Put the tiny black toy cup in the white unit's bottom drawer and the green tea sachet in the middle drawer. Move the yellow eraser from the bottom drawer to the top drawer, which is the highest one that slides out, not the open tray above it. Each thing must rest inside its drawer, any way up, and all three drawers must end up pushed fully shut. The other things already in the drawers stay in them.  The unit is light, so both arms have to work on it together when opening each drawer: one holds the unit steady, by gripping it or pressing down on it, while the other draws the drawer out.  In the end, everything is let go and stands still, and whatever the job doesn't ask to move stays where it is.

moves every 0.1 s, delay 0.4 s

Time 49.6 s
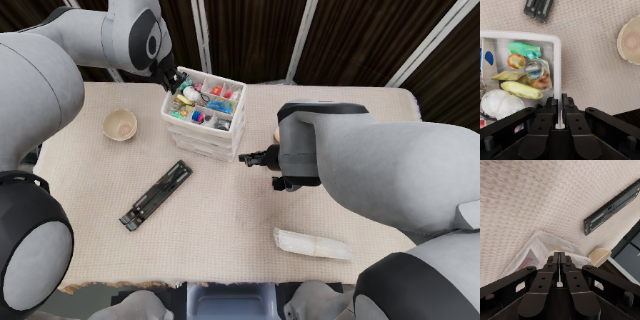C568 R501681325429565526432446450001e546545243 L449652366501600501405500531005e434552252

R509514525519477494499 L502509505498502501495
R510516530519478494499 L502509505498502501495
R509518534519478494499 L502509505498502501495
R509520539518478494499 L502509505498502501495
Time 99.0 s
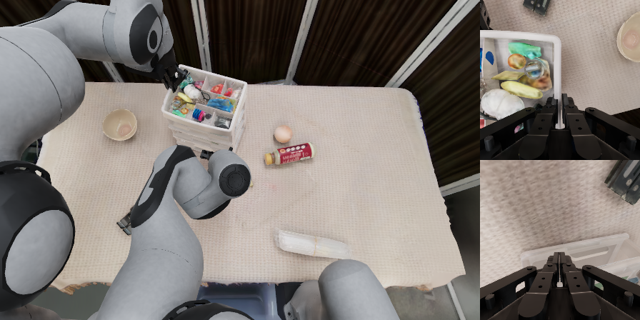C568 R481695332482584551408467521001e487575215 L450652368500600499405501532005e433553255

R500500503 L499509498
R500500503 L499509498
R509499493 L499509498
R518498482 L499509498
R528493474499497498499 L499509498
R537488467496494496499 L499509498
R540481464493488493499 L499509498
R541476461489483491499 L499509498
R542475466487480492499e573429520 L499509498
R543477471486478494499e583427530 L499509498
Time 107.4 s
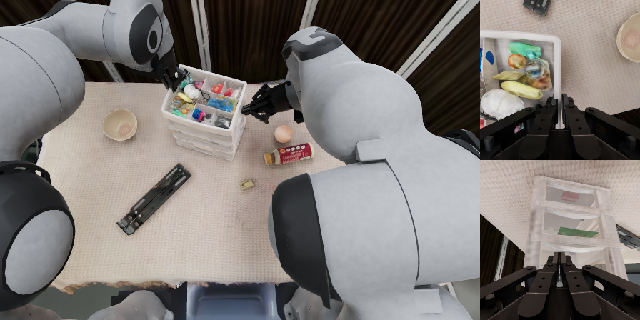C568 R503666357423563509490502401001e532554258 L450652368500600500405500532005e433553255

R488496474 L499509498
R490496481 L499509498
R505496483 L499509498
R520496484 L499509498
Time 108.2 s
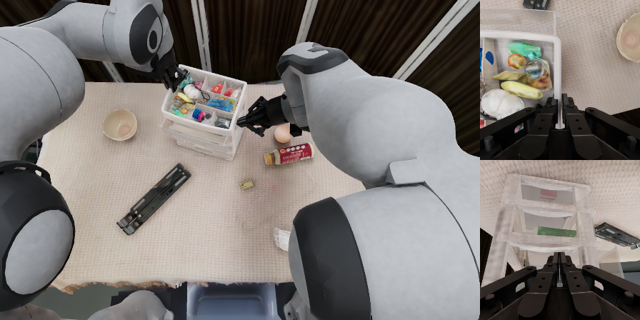C568 R500667347423563509488500401001e536550251 L450652368500600500405500532005e433553255

R486491449500489504499 L499509498
R479491443500488504499 L499509498
R480492449501490504499 L499509498
R479493457502491503499 L499509498
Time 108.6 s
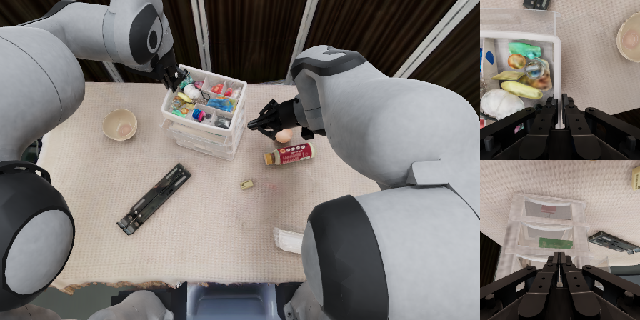C568 R508668344424565509488500401001e539549250 L450652368500600500405500532005e433553255

R478493463502492503499 L499509498
R477494476502494502499 L499509498
R477495488502496502499 L499509498
R482496495 L499509498
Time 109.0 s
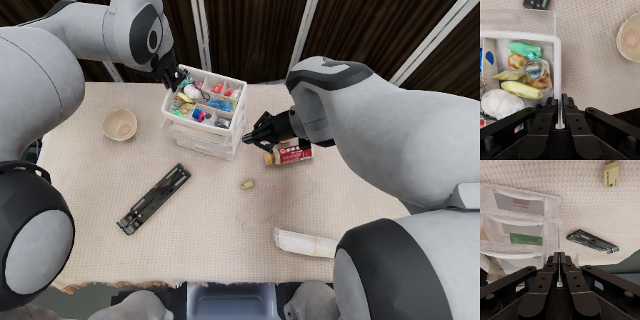C568 R503667332423564501498498400001e544546245 L450652368500600500405500532005e433553255

R485497499 L499509498
R487497502 L499509498
R487497504 L499509498
R490498503 L499509498
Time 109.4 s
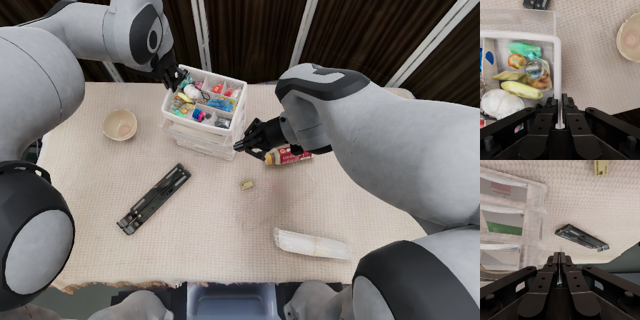C568 R496666326422563497504499400001e546545242 L450652368500600500405500532005e433553255

R493499503 L499509498
R492501493 L499509498
R490501484 L499509498
R490501483 L499509498
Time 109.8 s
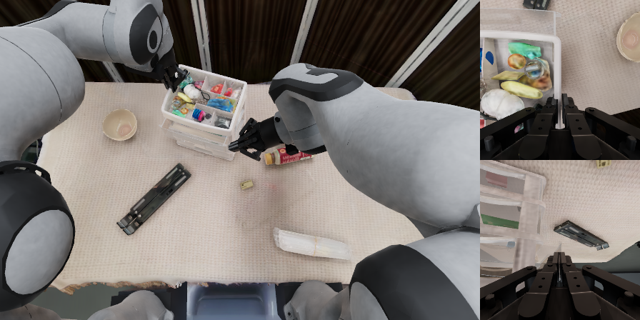C568 R493666326422562496505500400001e545545242 L450652368500600500405500532005e433553255

R488499477 L499509498
R488498475 L500509498
R487498474 L500509498
R487497475 L500509498
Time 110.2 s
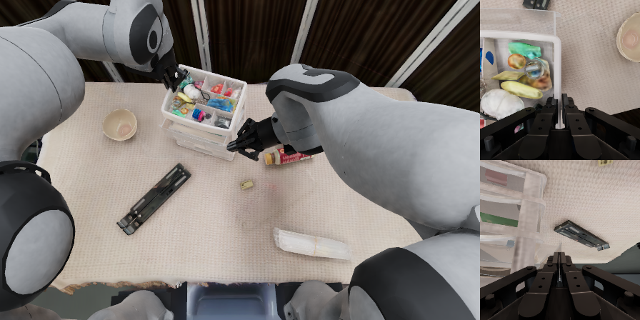C568 R492666326423563497505501400001e546545241 L450652368500600500405500532005e433553255

R489497480 L500509498
R490497482 L500509498
R490497483 L500509498
R490497482 L500509498
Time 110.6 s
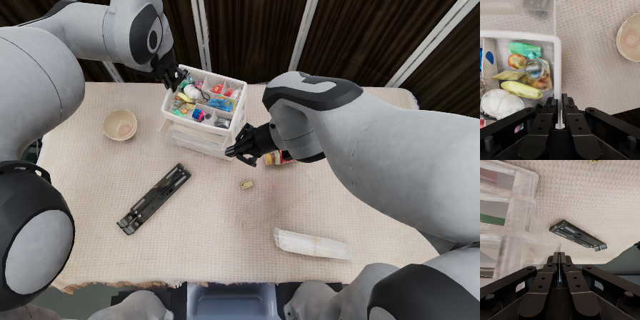C568 R491666322423564497505501400001e548544239 L450652368500600500405500532005e433553255

R489497482 L500509498
R489497482 L500509498
R490497484 L500509498
R491497487 L500509498
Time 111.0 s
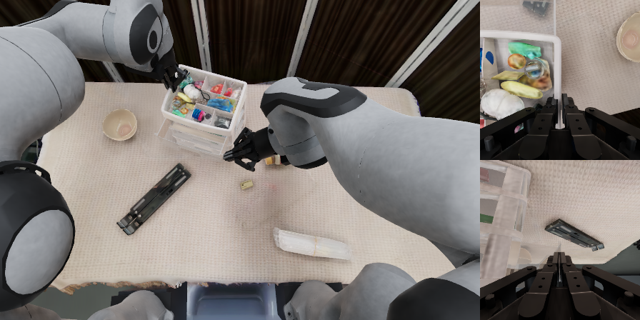C568 R490666319423564497505501400001e551544237 L450652368500600500405500532005e433553255

R492497489 L500509498
R492497491 L500509498
R492497491 L500509498
R492497492 L500509498
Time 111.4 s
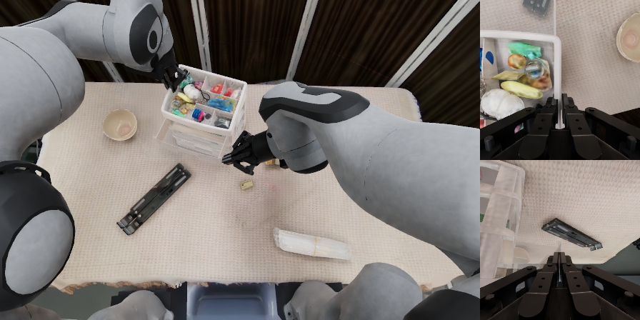C568 R489666316423563497505501400001e552543236 L450652368500600500405500532005e433553255

R493497492 L500509498
R494497495 L500509498
R496497498 L500509498
R497497500 L500509497
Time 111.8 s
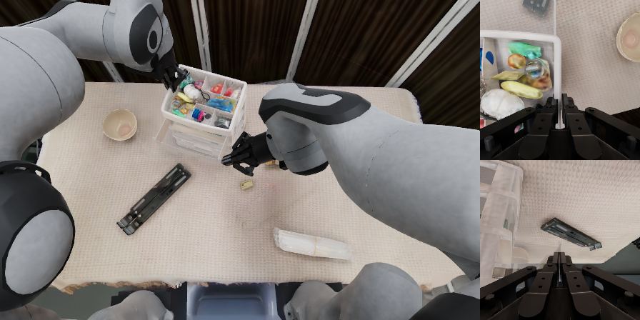C568 R489666316422563497504501400001e553543236 L450652368500600500405500532005e433553255

R498497502 L500509497
R499497502 L500509497
R499497502 L500509497
R499497503 L500509497
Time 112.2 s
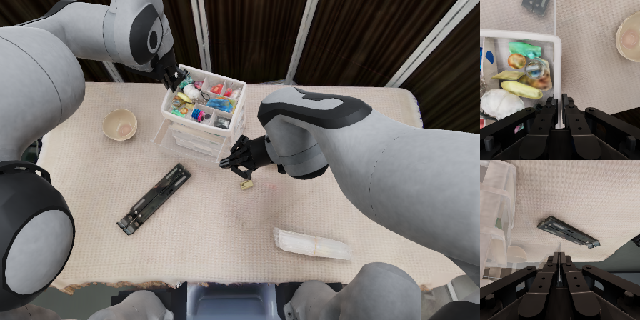C568 R487666313422562497504500400001e554543235 L450652368500600500405500532005e433553255

R499497503 L500509497
R499497503 L500509497
R499497503 L500509497
R499497503 L500509497
R499497503 L500509497
R513496499 L501509497
R526496496 L501509497
R533496494498504497499 L501509497
R538499490495507494499 L500509497
R534505487492512490499 L500509497
R527509485491515487499 L500509497
R520512484490517484499 L500509497
R516513485489517483499 L500509497
